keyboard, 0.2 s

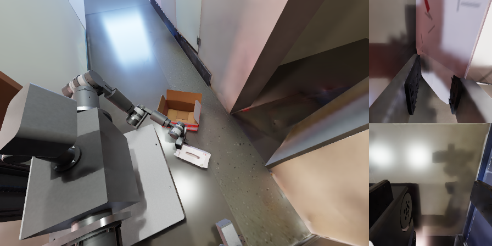R 163 713 -142, 0 100 0, 37 0 -93, 86. L -29 1046 404, 0 100 -3, -29 -3 -96, 21. Camera 1072, -1 87 50, 100 1 0

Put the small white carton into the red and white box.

L> d3 r4 w5 x12
